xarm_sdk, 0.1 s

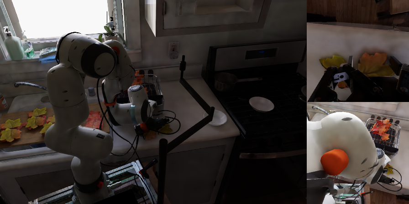R 160 -370 16, -4 -22 -98, 19 96 -22, 77. Camera -635 10 936, 71 -35 -61, -44 -90 1
arm.set_servo_cartesian([160.4, -369.6, 16.2, -167.2, 0.3, 168.7])
arm.set_gripper_position(757)

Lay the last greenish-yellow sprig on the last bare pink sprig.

arm.set_servo_cartesian([160.7, -369.3, 16.4, -167.3, 0.3, 168.8])
arm.set_gripper_position(724)
